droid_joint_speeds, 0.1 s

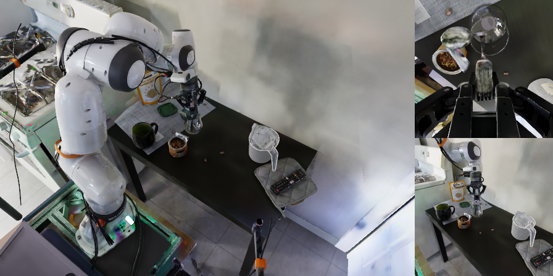R joints -6 13 15 -122 -19 120 142, 511 34 176, -17 -25 -95, 85 -52 -1, 21. Camera -161 -544 1080, 51 38 -78, 60 -80 0

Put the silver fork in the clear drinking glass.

[0.00, 0.00, 0.00, 0.00, 0.00, -0.01, 0.00, 1.00]
